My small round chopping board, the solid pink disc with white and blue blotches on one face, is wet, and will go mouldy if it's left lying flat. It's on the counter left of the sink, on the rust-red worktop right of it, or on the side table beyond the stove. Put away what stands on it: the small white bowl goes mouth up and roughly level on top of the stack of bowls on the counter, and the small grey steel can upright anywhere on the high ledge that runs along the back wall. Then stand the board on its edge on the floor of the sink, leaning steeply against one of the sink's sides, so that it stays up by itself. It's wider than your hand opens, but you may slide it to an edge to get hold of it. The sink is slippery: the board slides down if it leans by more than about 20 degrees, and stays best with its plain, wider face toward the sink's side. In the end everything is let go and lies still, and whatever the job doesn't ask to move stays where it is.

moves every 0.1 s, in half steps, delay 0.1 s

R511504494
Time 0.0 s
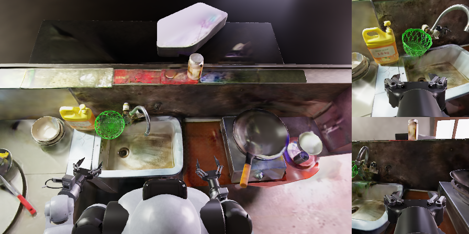C564 R555777330483527595598500518090e580720176 L413777325513559580598503481090e424728177

R520506490501502502500
R546516478501506502500e537468500
R566522471501508504500e544458499
R590530463500508503500
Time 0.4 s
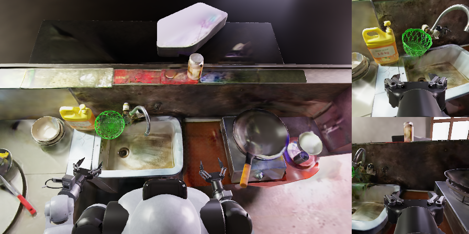C564 R563778327486524596599503514090e583716176 L413777325513559580598503481090e424728177

R609530459500510500500
R623526461500512497500
R628520467499514496500
R630514473498514494500
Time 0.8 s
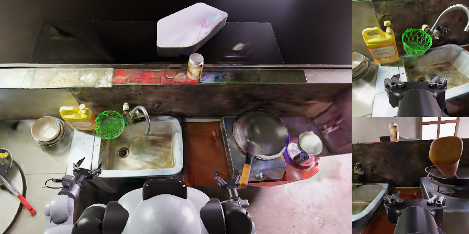C564 R587782320494523597600503505090e588709175 L413777325513559580598503481090e424728177

R631508475498512494500e524476505
R632506476500512493500
R632506476498514491500
R632506479498514494500
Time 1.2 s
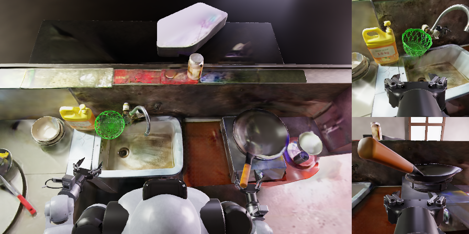C564 R614783315505523597600500495090e592706176 L413777325513559580598503481090e424728177

R631504482498512494500
R632504489498512494500
R632502499499512498500e523522518
R631500512498510501500e532526526
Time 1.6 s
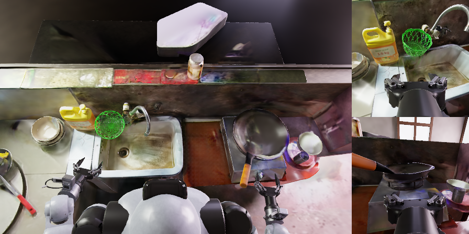C564 R640784313514524596599498487090e598706179 L413777325513559580598503481090e424728177

R633496518498512501500
R631496525498510504500
R628498527498510504500
R627502530497510502500
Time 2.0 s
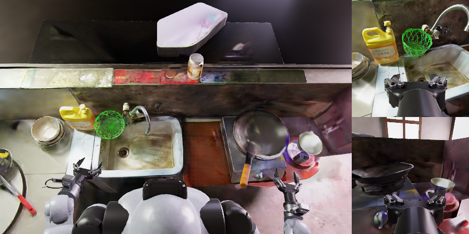C564 R667783318520526594598501479090e607711187 L413777325513559580598503481090e424728177

R621506532498510504500
R608518534498510501500
R596530535496508498500
R571540532496506498500
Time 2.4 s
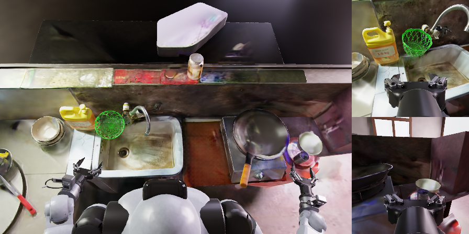C564 R689786325526528593596502473090e616716198 L413777325513559580598503481090e424728177

R553538528498506497500
R530532517
R520522513
R510512507
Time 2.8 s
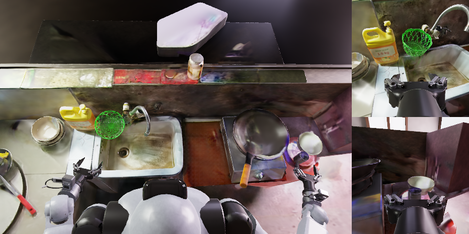C564 R696792329528529592595500470090e620721206 L413777325513559580598503481090e424728177

R502504503
hold
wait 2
R499504506
R502510509
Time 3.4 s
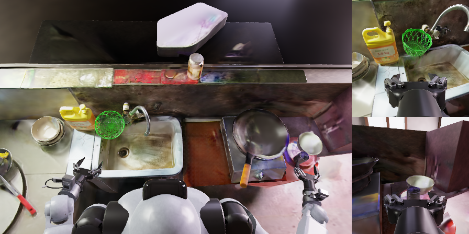C564 R697793330528529592595500470090e621723208 L413777325513559580598503481090e424728177

R506520518
R511528524
R512534529
R514536529
